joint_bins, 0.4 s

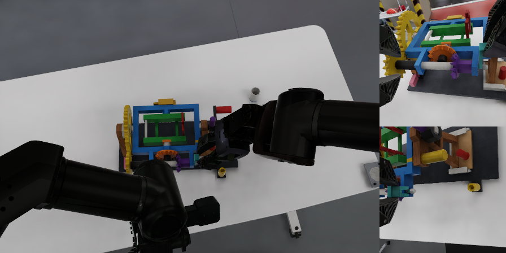R joints 52 -136 -39 -115 101 -23 -24, 417 -99 193, 4 49 -87, -99 14 3, 17. L joints -110 6 -118 -117 132 63 78, 395 39 192, 68 12 -72, -73 9 -68, 27. Camera 149 -28 1099, 36 -7 -93, -18 -98 0

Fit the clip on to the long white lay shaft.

130 128 128 129 129 129 129 7 128 128 128 128 128 128 128 76
